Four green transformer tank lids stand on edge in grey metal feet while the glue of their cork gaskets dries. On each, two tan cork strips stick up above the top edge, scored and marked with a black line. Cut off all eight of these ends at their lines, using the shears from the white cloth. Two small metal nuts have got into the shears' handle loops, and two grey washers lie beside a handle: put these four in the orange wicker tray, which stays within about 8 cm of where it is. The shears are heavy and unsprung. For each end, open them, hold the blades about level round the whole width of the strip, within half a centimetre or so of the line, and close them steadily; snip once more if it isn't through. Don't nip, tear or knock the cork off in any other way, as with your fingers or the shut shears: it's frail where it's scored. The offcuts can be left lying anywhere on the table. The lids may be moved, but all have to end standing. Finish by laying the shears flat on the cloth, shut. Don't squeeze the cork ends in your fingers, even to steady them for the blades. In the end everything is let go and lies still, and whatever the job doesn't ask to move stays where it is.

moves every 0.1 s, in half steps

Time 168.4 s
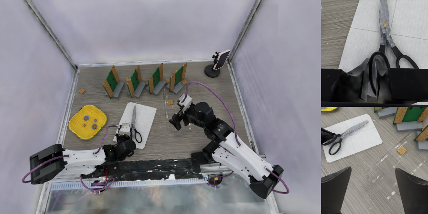C563 R514696339429541557563501578086 L446738329501542591599510494010

L500512500504490493492
L501510501505490494492
L504510501504494496492
L506510503504494498492
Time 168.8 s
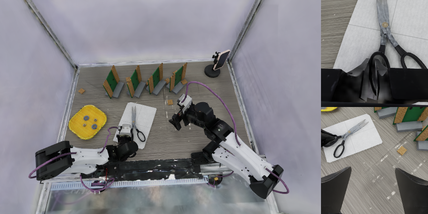C563 R514696339429541557563501578086 L447740329500541591600507497010

L503504503
hold
hold
hold
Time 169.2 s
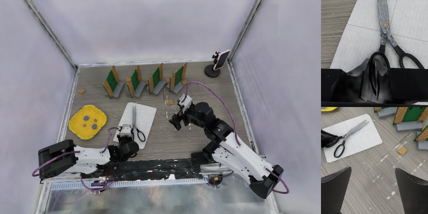C563 R514696339429541557563501578086 L447741329499540592600506499010

L496500499
hold
L496500499
hold
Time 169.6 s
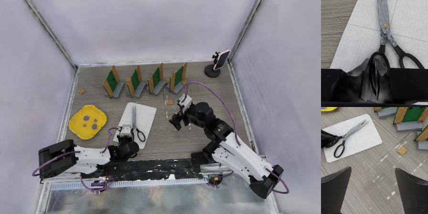C563 R514696339429541557563501578086 L447741329499540592600506499010

hold
hold
hold
hold
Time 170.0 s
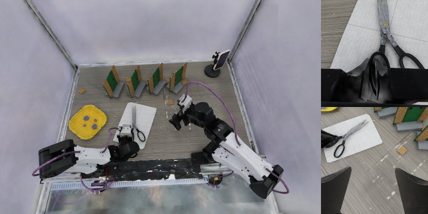C563 R514696339429541557563501578086 L447741329498540592600506499010

hold
hold
L497500500499500501514
L497502500499500501512
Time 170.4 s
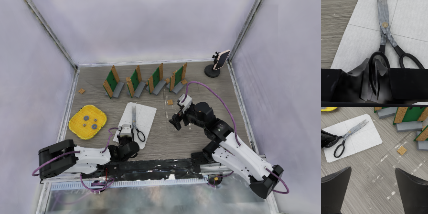C563 R514696339429541557563501578086 L447740330497539592600507500015

L497502500500500500511
L501510496494504500500
L503514491492506500500
L503516491492506500500
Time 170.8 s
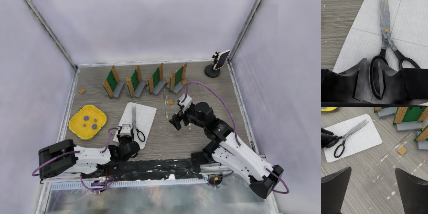C563 R514696339429541557563501578086 L447739330496537593600507502021

L504506490492508500500
L503496491492506500500
L500484494494504500500
L500476494496504502500
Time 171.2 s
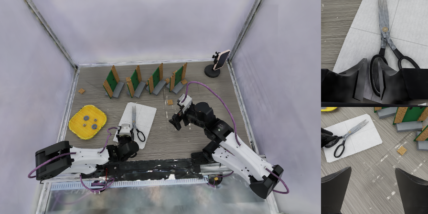C563 R514696339429541557563501578086 L447737330498538592600505500021

L503462497
L501450496496504504500
L500462497495502506500
L497482494493502507500
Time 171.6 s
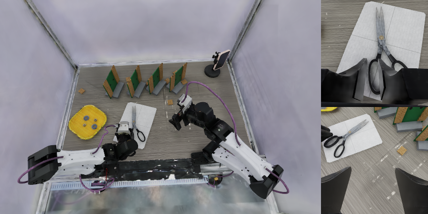C563 R514696339429541557563501578086 L448730330499537593600502500021

L490504493493502510500
L493512493493502510500
L497508494495502506500
L498506496496502504500
